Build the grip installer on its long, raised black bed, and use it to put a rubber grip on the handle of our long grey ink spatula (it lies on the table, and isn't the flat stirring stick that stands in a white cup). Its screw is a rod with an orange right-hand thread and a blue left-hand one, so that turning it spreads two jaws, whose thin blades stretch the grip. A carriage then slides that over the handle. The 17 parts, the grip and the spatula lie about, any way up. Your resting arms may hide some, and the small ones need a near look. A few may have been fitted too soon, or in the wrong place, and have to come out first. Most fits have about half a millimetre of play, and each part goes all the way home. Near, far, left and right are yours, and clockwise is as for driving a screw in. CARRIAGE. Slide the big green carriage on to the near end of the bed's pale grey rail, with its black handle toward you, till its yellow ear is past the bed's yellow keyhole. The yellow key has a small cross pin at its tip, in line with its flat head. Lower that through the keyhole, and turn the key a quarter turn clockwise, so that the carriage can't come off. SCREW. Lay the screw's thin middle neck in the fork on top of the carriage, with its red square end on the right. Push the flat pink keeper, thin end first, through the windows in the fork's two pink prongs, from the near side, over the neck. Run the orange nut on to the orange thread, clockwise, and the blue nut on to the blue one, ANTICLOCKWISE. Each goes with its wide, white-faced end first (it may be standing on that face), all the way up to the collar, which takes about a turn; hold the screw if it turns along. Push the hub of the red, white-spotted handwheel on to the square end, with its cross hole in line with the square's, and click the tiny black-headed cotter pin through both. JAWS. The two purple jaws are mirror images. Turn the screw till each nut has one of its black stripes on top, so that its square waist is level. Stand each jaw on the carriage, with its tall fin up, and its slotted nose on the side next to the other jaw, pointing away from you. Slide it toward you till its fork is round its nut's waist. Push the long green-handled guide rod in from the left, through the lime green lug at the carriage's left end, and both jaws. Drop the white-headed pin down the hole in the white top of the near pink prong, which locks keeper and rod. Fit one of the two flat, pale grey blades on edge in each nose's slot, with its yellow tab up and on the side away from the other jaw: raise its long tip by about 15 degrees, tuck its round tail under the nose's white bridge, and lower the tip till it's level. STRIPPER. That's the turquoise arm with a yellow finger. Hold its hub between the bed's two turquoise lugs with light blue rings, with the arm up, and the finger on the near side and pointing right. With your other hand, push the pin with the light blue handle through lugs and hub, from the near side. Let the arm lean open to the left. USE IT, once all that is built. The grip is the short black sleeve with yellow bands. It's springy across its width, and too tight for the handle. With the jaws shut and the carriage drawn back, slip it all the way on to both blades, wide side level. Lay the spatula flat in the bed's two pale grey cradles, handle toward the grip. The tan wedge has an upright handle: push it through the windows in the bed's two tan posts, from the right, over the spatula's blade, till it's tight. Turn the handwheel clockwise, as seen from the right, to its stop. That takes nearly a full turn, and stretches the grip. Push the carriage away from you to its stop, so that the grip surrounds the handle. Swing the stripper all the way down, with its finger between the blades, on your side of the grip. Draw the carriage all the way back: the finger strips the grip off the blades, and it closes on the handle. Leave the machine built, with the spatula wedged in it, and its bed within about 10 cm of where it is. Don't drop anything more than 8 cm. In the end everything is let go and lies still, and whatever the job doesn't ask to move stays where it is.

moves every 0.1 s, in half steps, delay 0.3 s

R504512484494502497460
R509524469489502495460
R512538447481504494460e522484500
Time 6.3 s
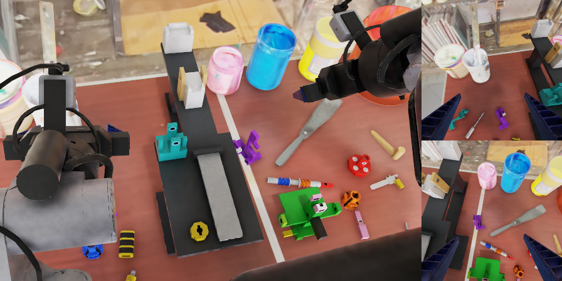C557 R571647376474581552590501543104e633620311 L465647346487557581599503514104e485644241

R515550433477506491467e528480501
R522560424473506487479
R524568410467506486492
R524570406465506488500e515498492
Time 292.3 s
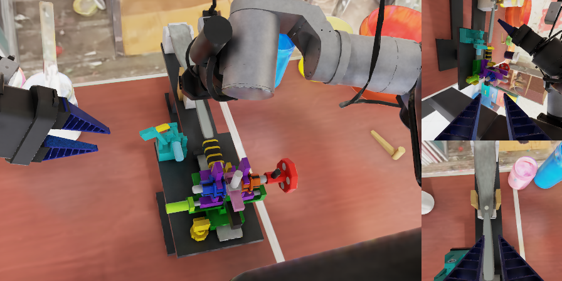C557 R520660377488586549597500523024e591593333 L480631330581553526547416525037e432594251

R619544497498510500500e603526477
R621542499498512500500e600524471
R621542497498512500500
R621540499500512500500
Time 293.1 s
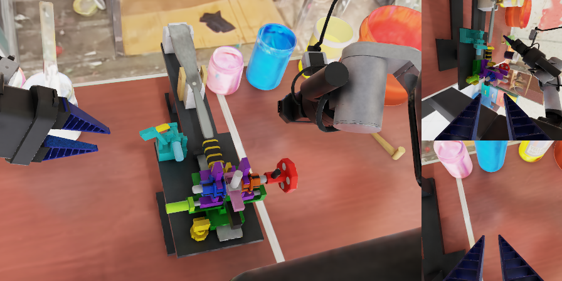C557 R573676378498587550600499505024e633598326 L480631330581553526547416525037e432594251

R623540499498512500500
R625540502498514500500e552490451
R627540502500514500500e545494453
R627540502500514500500
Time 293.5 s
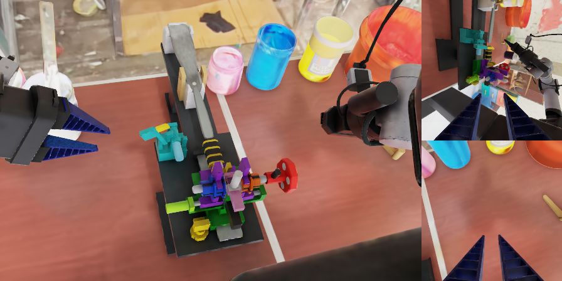C557 R595684378501587550600500497024e647595318 L480631330581553526547416525037e432594251

R629540502500514498500
R617538501500512498500
R609536500498510498500
R589528500498510500500
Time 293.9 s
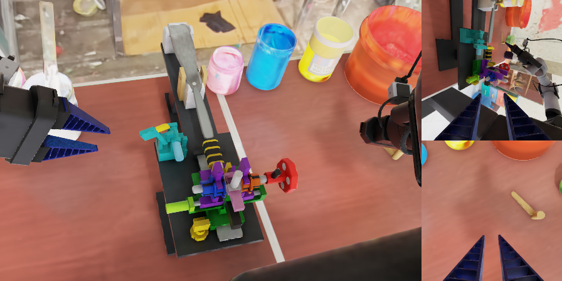C557 R620692378505587549599501488024e657593309 L480631330581553526547416525037e432594251

R574520500500508500500
R550514499500506498500
R536512500
R514506502
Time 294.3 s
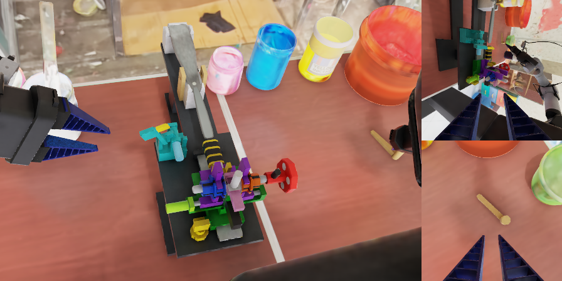C557 R643700379509587549598500481024e660592305 L480631330581553526547416525037e432594251

R504502498
hold
hold
R483486494495502508500 L512510515505498513500
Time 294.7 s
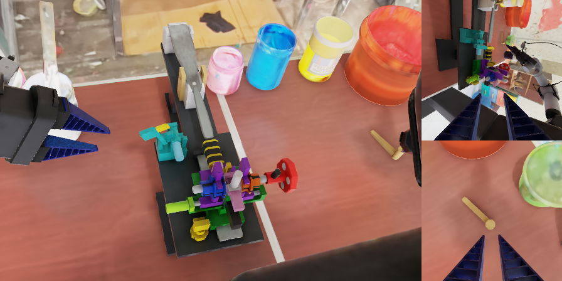C557 R649701379512587548598499478024e660592304 L480631330581553526547416525037e432594251

R467472488490502515500 L527520531510494523500
R447450488486502521500 L549522548516494536500
R434440481481504526500 L564526561521492547500
R418422477478504532500 L584526578528492557500
R410414474476504536500 L584530576526492559500
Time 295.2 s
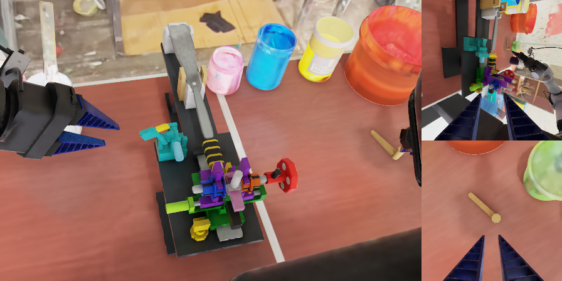C557 R646699377507589545597504477024e661589304 L483634334575559530554419524037e432593251

R445446490488502521500 L569512546518498536500
R447446488486502521500 L563520547516498536500
R460464483486502515500 L538522542513494532500
R446442494488504521500 L569524550518496540500e569536590
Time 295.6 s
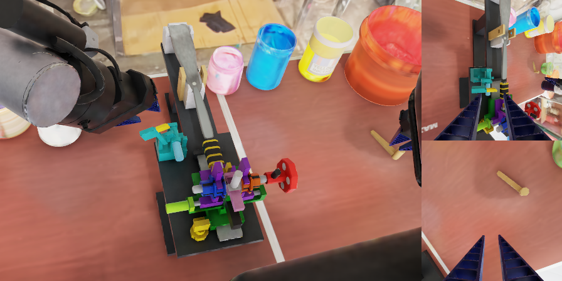C557 R630685371487595528593521471024e662579305 L495641350542577547580444520037e434590261

R423426471476504532500 L557548567524488555500e601550608
R410408478476506538500 L584560561524494553500
R410410476474506537500 L551560546517492544500
R410412474474504535500 L538550536512492536500
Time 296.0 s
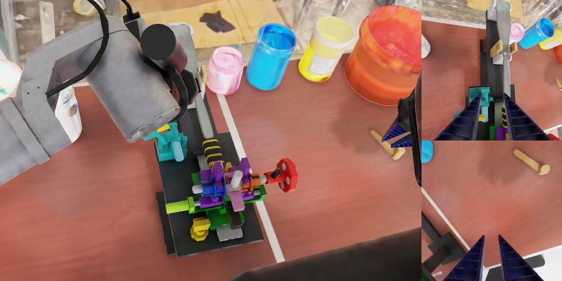C557 R617674366471594516588533465024e662576306 L506647363514578561593469519037e446595279

R408410474474504537500 L521536526507494527500
R409412472472506537500 L514524518506496517500
R416420475474506533500 L501510510503496508500
R424426476479504530500 L500506500
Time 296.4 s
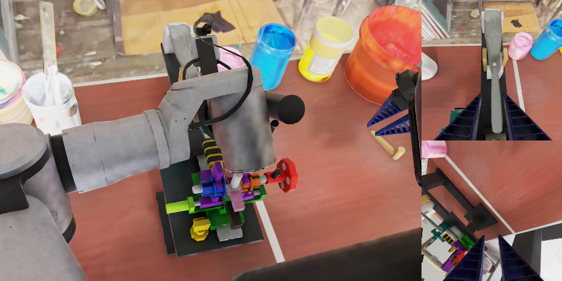C557 R598655360446584499575547454024e660575307 L518657372488570570598496521037e467603295

R440440481483502524500
R450450482486502521500e496520504
R465466488490502515500e498518500
R477476491493500511500
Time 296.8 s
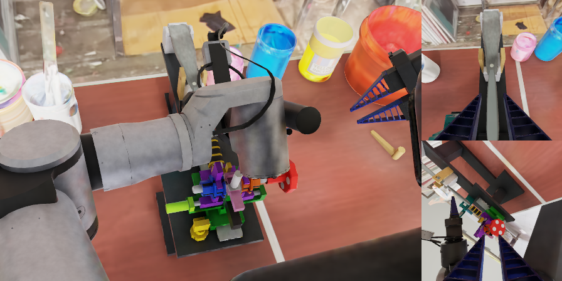C557 R581639354428568488561554442024e659578309 L519660374483568571597501523037e473604297

R489488495495500506500
R496496500
hold
hold
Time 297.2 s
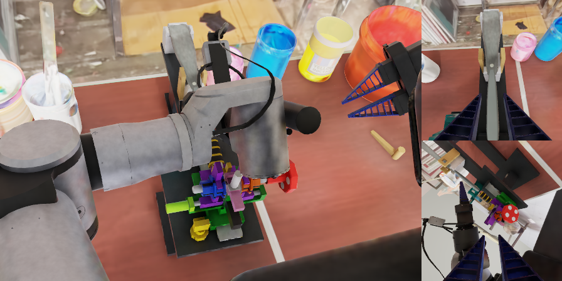C557 R575633352422560484555555437024e659580310 L519660374483568571597501523037e473604297

hold
L497510510
L494520519
L495524524
L495526524
L496522520
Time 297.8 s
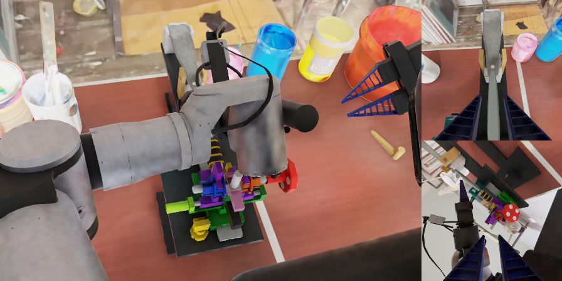C557 R574632352421559484554555437024e658580310 L518661376483568571597501523037e473604297

L496518514
L499512510
L501510508
L502506502
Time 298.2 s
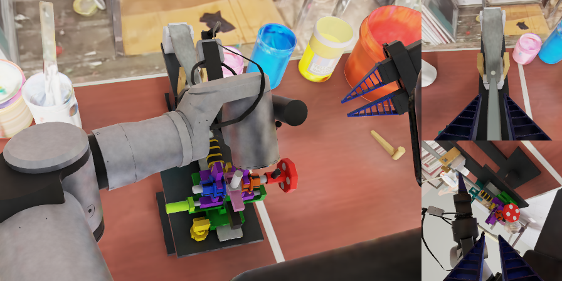C557 R574632352421559484554555437024e658580310 L517665380482568571597501523037e475605297

L504502500
hold
hold
hold
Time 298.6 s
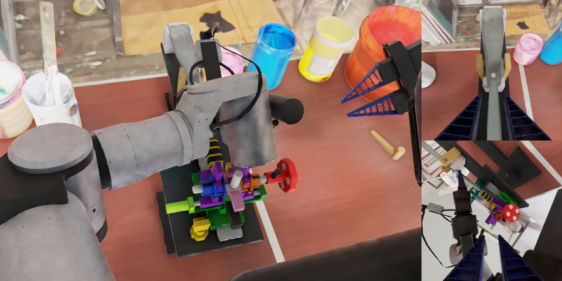C557 R574632352421559484554555437024e658580310 L516666381482568571597501524037e475605297

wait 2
L502500500502500500463
L500500500502500500463
L500502498500500500478
L500502498500500500486
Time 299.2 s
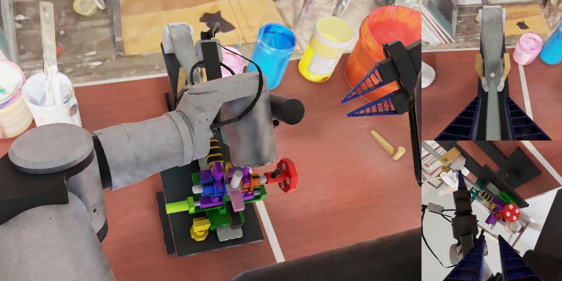C557 R574632352421559484554555437024e658580310 L517666381482568571597501523037e476605297

L500502498500500500486
L500502498500500500486
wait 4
L500500500498500500490
L500500500496500500490
L500500498494500499490
hold
L500498500494500499490
